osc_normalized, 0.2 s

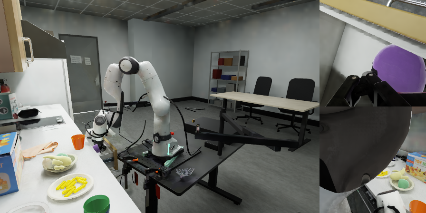R 261 -409 100, -20 -55 -81, -20 83 -52, 61. Camera 869 803 707, -71 -67 -22, -69 73 0

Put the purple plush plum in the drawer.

[-0.006, -0.022, -0.031, -0.004, 0.006, 0.000, 0.51]
